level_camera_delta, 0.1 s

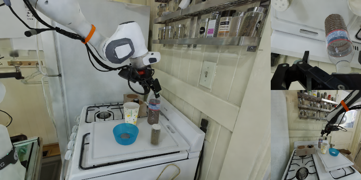R 95 246 642, 37 91 18, -50 4 87, 87. Camera 504, 1 33 94, 100 -4 0

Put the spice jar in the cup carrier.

R495528458494497509499
